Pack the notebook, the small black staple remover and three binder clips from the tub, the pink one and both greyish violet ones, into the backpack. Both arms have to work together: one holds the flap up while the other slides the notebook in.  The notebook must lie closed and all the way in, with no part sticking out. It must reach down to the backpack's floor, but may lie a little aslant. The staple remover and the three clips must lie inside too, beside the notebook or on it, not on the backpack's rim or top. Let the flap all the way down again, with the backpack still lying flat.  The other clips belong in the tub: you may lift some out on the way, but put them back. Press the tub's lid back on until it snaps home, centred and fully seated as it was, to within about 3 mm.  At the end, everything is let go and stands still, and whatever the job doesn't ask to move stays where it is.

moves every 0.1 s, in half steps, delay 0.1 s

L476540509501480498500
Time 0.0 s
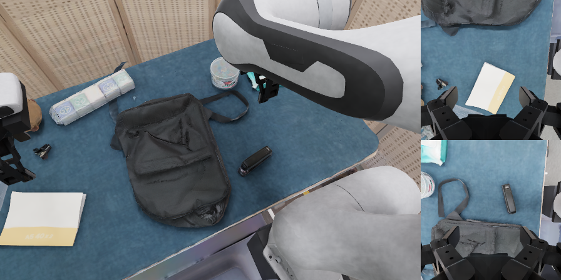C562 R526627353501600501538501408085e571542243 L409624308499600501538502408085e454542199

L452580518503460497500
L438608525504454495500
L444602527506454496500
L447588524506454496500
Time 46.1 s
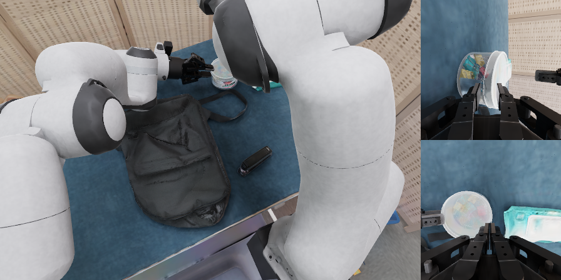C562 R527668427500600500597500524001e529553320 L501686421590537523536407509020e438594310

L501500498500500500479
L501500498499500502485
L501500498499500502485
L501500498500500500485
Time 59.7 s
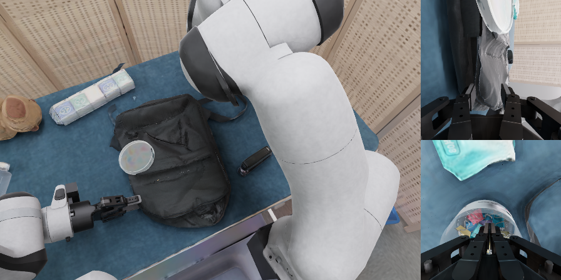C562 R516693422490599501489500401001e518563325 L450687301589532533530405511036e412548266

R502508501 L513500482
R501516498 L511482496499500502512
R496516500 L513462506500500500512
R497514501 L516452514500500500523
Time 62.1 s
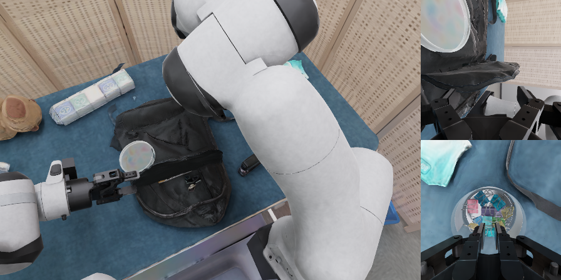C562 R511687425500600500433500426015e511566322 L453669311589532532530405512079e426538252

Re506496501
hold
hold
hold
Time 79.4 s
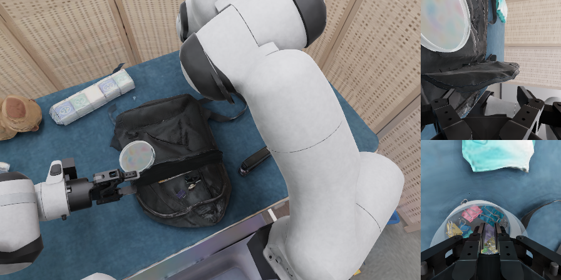C562 R515695420509598482521480404014e517569330 L453669311589532532530405512079e426538252

R491470500511464509500
R490476493515460511500
R489480491515460511500
R491480496514466508500
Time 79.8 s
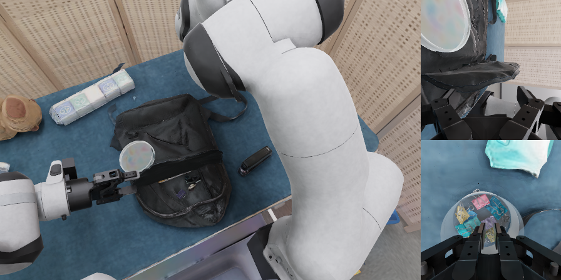C562 R513690421504600493548492413014e519563326 L453669311589532532530405512079e426538252

R494480495512470508500
R495488498508478506500
R496494498505486504500
R500500500501494503500
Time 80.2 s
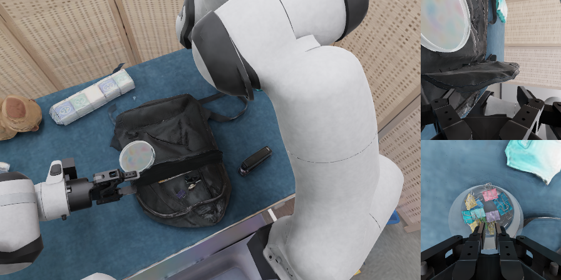C562 R511687420500600499562499422014e522558323 L453669311589532532530405512079e426538252

R500500500
hold
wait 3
R503506499495522502500
R507512499489544504500
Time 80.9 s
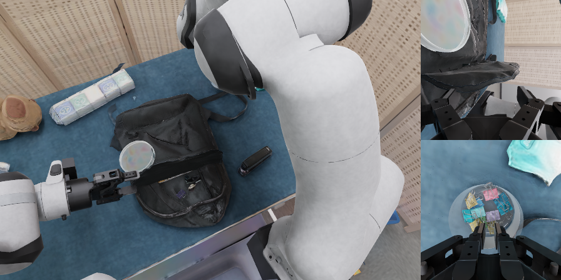C562 R511687419499600499558500418014e523559323 L453669311589532532530405512079e426538252

R510518502485550504492
R508518506487550505492
R505516502487550505490
R505514502487550505500
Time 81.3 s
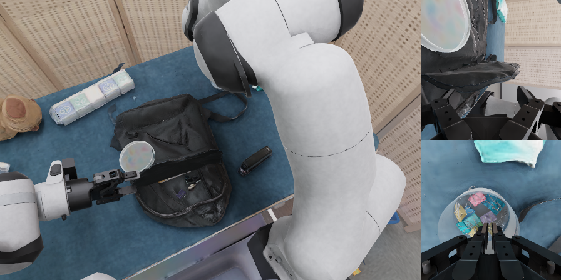C562 R513690419493599490523492403006e523562327 L453669311589532532530405512079e426538252

R502514501492528503500
R498516504497506501500
R494516499
R497516501
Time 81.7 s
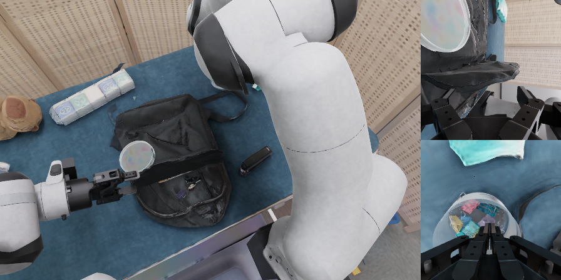C562 R513693419490599488511489401002e522564329 L453669311589532532530405512079e426538252

R499514502
R497514501
R498516499
R498516499
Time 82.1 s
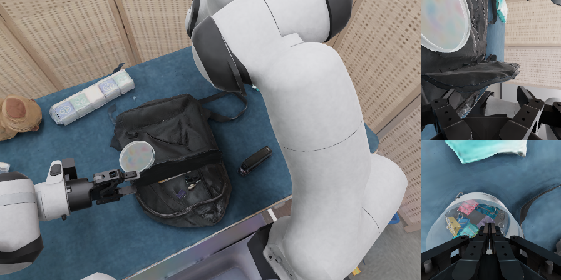C562 R513696419490599488511489401002e522565329 L453669311589532532530405512079e426538252

R500510500
R499508502
R499508502501520498498
R499508502501540498498
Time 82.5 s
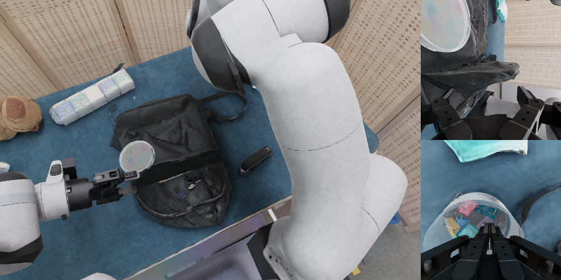C562 R513696419489599488505489401002e521565329 L453669311589532532530405512079e426538252

R500508500501546498498
R501506498500546496498
R501506498500546496498
R498506499499544497498e497498497
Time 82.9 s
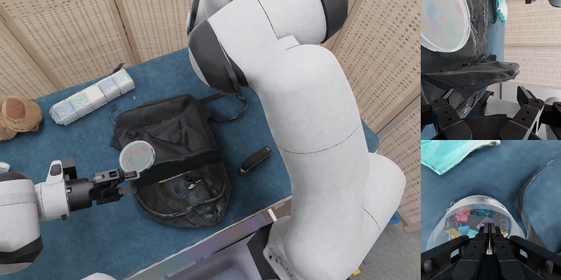C562 R513696419487599493471489405002e520565328 L453669311589532532530405512079e426538252

R500508500501544498498e499498497
R500506500501546498498
R501508498501526498498
R500506496
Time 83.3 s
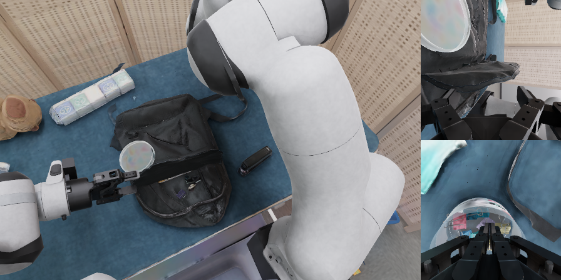C562 R512696420486599497445490417002e520564327 L453669311589532532530405512079e426538252

R503506497499518497498
R505506498500538496498
R506508501501544494498
R506508501498544495498
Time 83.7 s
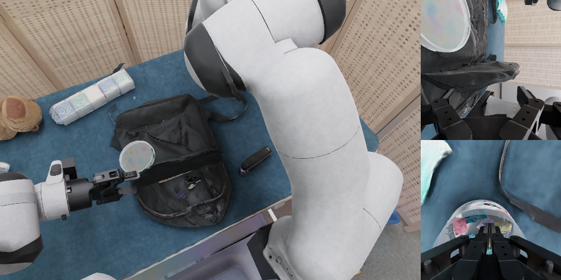C562 R513696420487599500428491431002e518564326 L453669311589532532530405512079e426538252

R507506503498544495498
R510506507499544493498
R510506511500544491498
R510506516497544492498
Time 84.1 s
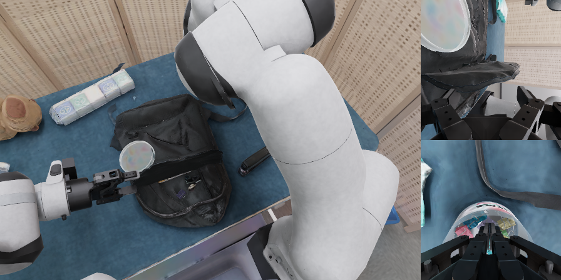C562 R514696421491600503409493459002e515565324 L453669311589532532530405512079e426538252

R508506512498524495498
R504506506499506497498
R504494502501498498498
R501482503499496497498
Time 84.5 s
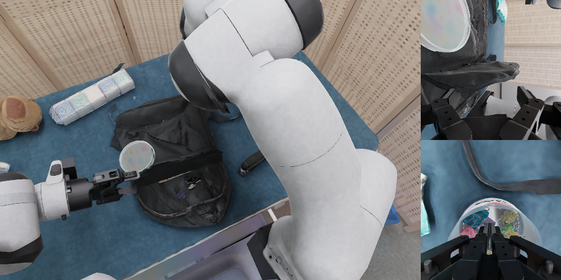C562 R515696422493600503405494468002e513567324 L453669311589532532530405512079e426538252

R498476504500476496498
R492476503500460496498
R492484503500456496514
R493488501499456497505e517490506
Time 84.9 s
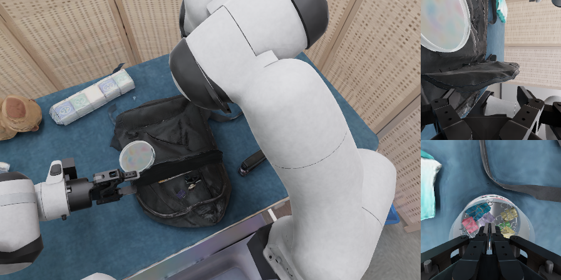C562 R514692423495600502416497446005e514565323 L453669311589532532530405512079e426538252

R491486505499456497500e520488505
R493482506500456496500
R491484505500456496505
R488488501500456496505
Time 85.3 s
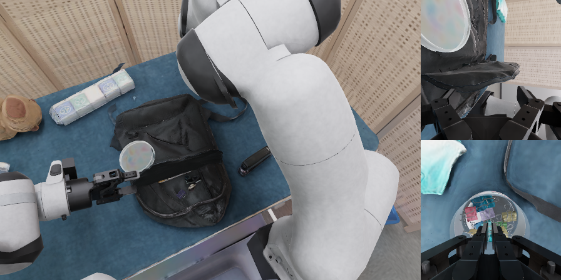C562 R512689424498600501438499421009e517563324 L453669311589532532530405512079e426538252

R494488504500460496506
R497488503499466497500
R495490502499476497500
R497494501499486497500
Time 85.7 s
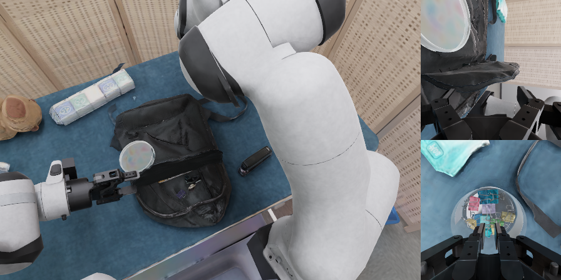C562 R510687424499600500460500408015e517562323 L453669311589532532530405512079e426538252

R500498500499494497500
hold
hold
hold
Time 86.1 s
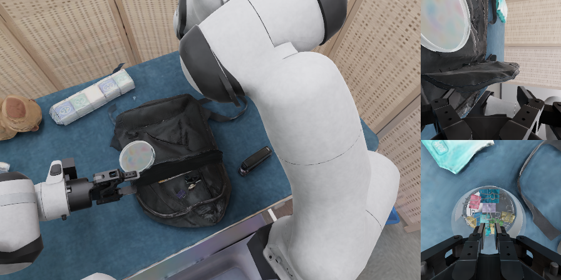C562 R510687424500600500462500408015e517562323 L453669311589532532530405512079e426538252

R510510498495502491513
R518520495490506482513
R520528496489508475509
R514526498491508476500
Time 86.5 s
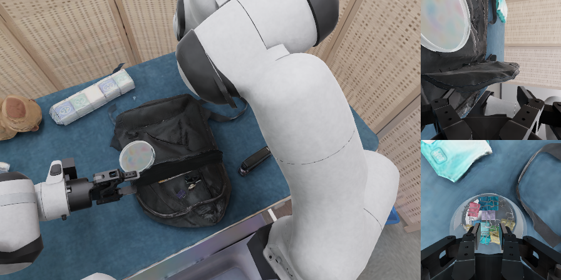C562 R513689423508600496460499409028e516565324 L453669311589532532530405512079e426538252

R512524499495506487500
R511524501
R506520501
R500518500
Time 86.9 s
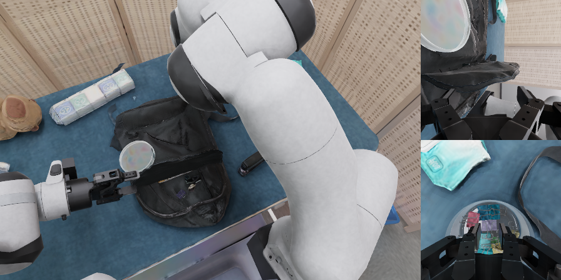C562 R516695422516598492456499410027e512570326 L453669311589532532530405512079e426538252

R498514499
R500514500
R502510501
R500506500
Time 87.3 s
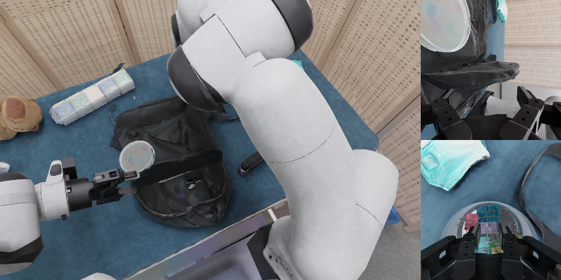C562 R516697422516598492457500410027e511571327 L453669311589532532530405512079e426538252

R499502502500500500473
R499502502500500500473
R500502500500500500476
R500502500500500500477
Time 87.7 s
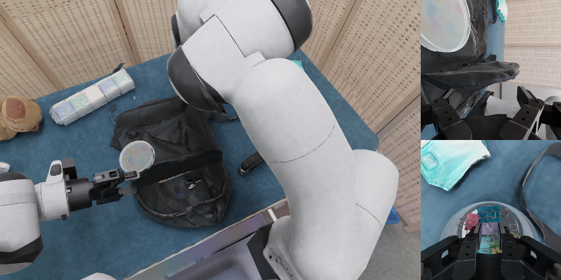C562 R516697422516598492457500410023e511571327 L453669311589532532530405512079e426538252

R500502500500500500477
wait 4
R497486501
R495470502
R487428505
R483394503
R479380497
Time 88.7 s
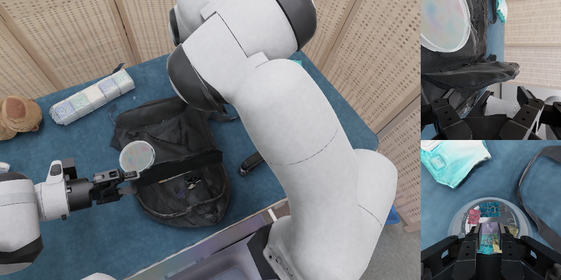C562 R513685424515599492457500410023e513567324 L453669311589532532530405512079e426538252

R479388488
R489440491
R500480496e512486492
R509506500e507496503
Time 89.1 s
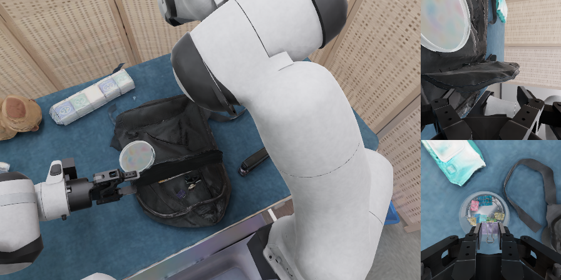C562 R510671422515598492457499410023e515560319 L453669311589532532530405512079e426538252

R506502501
R500494500
R501494498
R503496499
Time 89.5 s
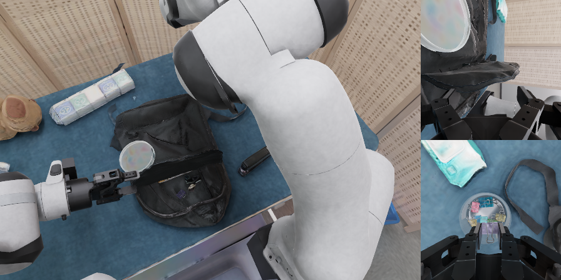C562 R510672422516598492457500410023e516560319 L453669311589532532530405512079e426538252

hold
hold
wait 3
R496486446504504502490
R495472390505506502490
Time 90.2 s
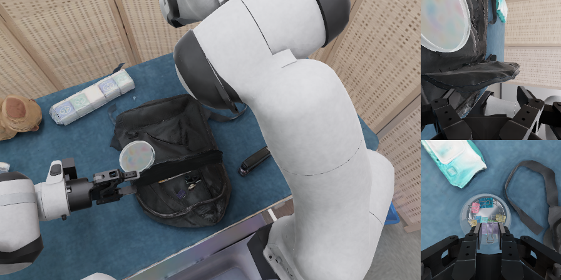C562 R510671420515598492455500411023e519556315 L453669311589532532530405512079e426538252

R493464352505506504490
R496464360505508504490
R502466376505510502490
R497466371505508502490
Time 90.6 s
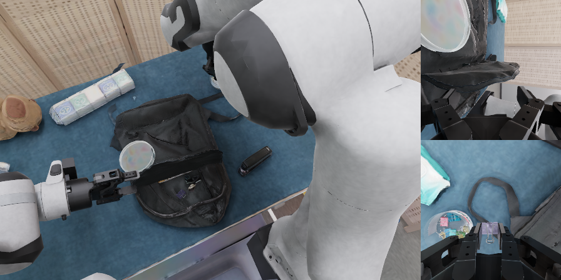C562 R509663391512599494450501413023e538542299 L453669311589532532530405512079e426538252

R495466366506508505490
R499466372507508503490
R499466372505508502490e656506446
R493470371505510502490
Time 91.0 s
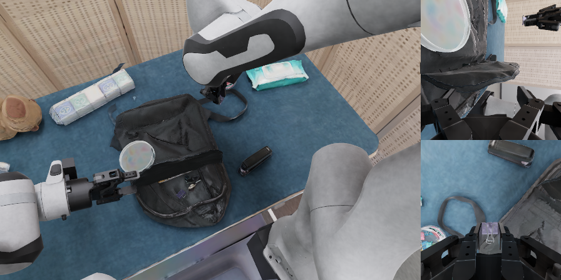C562 R507656363509600497445502416023e572537289 L453669311589532532530405512079e426538252

R477478371505510502490
R472482369505508502490
R458490375504508502490
R447496379504506502490
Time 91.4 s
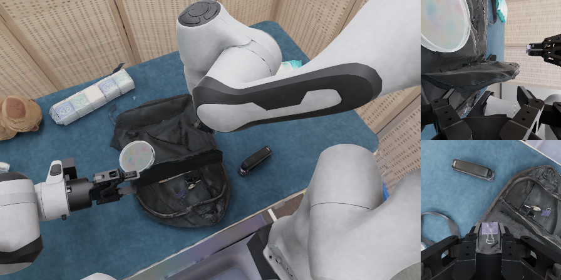C562 R501652337507600501440505420023e588540279 L453669311589532532530405512079e426538252

R433506382501506503490e482492481
R425510385501506503490e461484480
R432538403501506503490
R443564417
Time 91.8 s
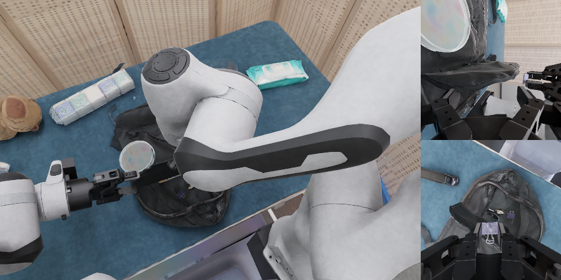C562 R487655313505600502437505422023e583539277 L453669311589532532530405512079e426538252

R469596453
R490610482e376476498
R502616505e361482501
R502616505
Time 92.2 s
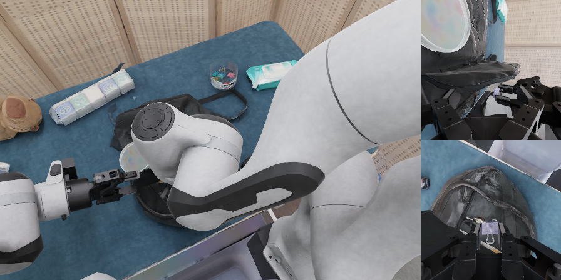C562 R485677308505600502437505423023e564535279 L453669311589532532530405512079e426538252

R497584501
R497556503
R497518503
R497506501
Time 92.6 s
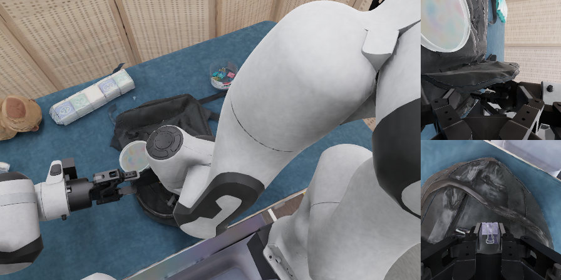C562 R485689308505600502437504423023e546535282 L453669311589532532530405512079e426538252

R497500501500502500514
R497500501500502500510
R499500502500502500510
hold
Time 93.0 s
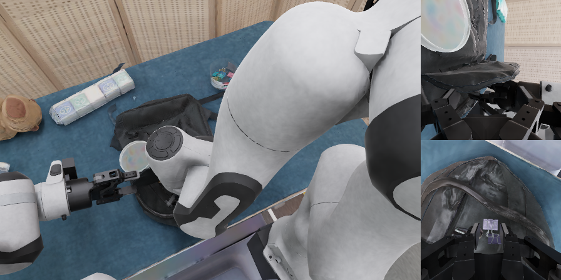C562 R485689308505600502436504423033e545535283 L453669311589532532530405512079e426538252

hold
hold
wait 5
R496446498
R495390498
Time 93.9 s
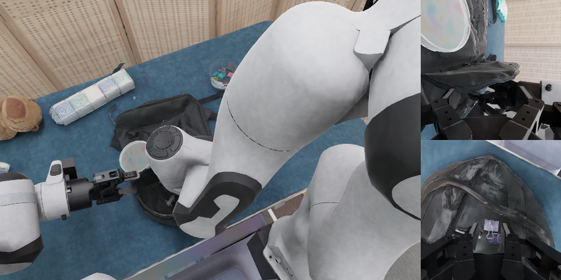C562 R484688308505600502436504423033e552535280 L453669311589532532530405512079e426538252

R496348498
R503358499e638516418
R523398532499490497500e583520428
R544418568500482500500
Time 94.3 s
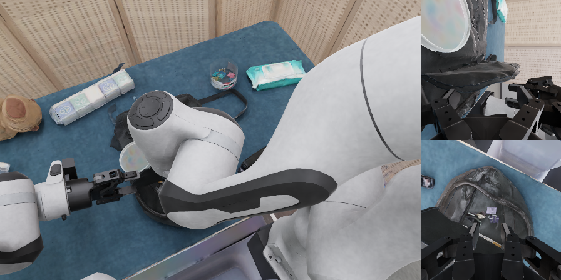C562 R484659309505600502438505422033e576537271 L453669311589532532530405512079e426538252

R570454602499478502500
R576480609499474502500
R571502614498474499500
R562502620500474500500
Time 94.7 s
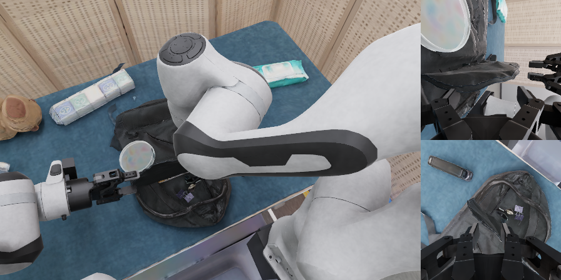C562 R499653331504600501453503412033e582539267 L453669311589532532530405512079e426538252

R546506626500468500500
R536514628500462500500
R520526630499458502495
R511528630499458502495
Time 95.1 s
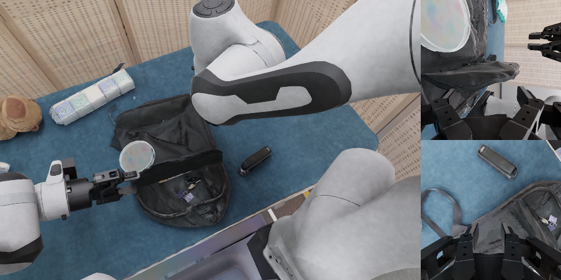C562 R507655358503600502478503402031e572536277 L453669311589532532530405512079e426538252

R501532628497458501493
R498534629497458501500
R498534631497458503494
R498534629497460503500
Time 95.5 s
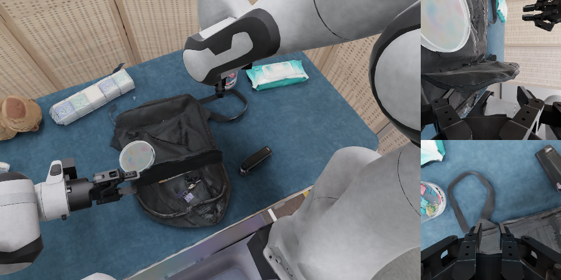C562 R508662384502600502509502400023e551537294 L453669311589532532530405512079e426538252

R498534629497460503495
R498534629497458503500
R501530613497464503493e440554583
R499524598497470503500e470550576
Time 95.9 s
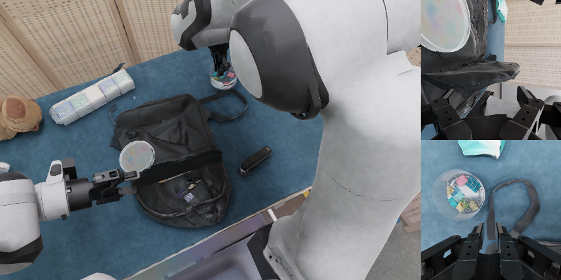C562 R509670410501600501538500407017e532546309 L453669311589532532530405512079e426538252

R497514565498478504500
R495510544498486504500
R496506518499494502500
R499500506
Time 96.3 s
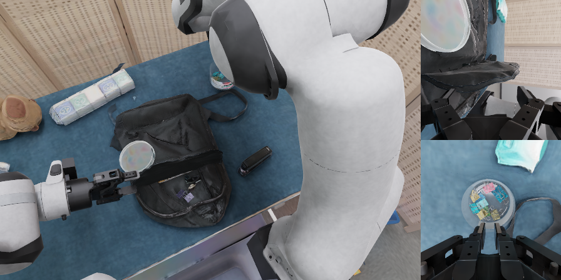C562 R508672420500600500548500412014e528552318 L453669311589532532530405512079e426538252

hold
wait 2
R511512501499518502500
R521524503497538501500
R530532507498544499493
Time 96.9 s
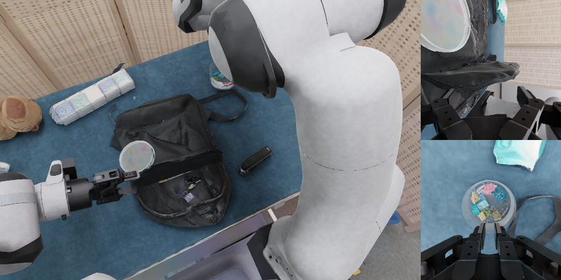C562 R510674420499600499535499406014e527553319 L453669311589532532530405512079e426538252

R526532510498542499493
R522528510498542499492
R526528510498544499500
R523534508498538499500
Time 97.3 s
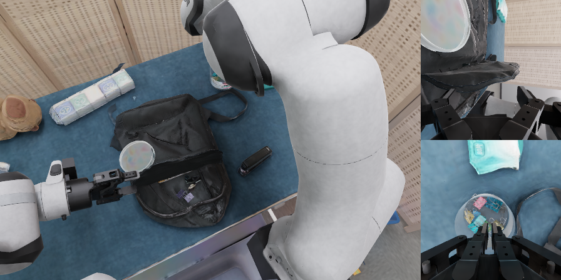C562 R516680422500600497503497400004e525556322 L453669311589532532530405512079e426538252

R520538505497532501500
R514550502500516500500
R510556502
R502548501502500501490
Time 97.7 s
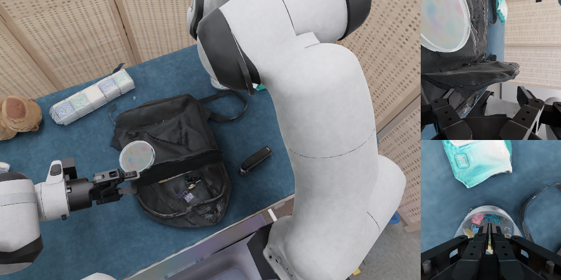C562 R519690422499600496490496401004e524560326 L453669311589532532530405512079e426538252

R500536500
R501518503
R499514502
R499514502
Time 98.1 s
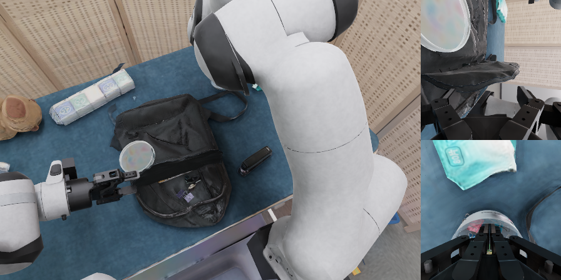C562 R519695422499600496489496401001e522563328 L453669311589532532530405512079e426538252

R499516502
R501510503
R501506503
R498506499500518500499
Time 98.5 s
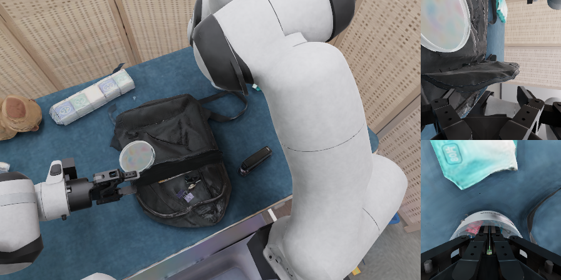C562 R519696422499600496489496401001e522564329 L453669311589532532530405512079e426538252

R498506495500536500499
R495506491501536498499
R494506489499532497499
R495506491501522498499e497498497
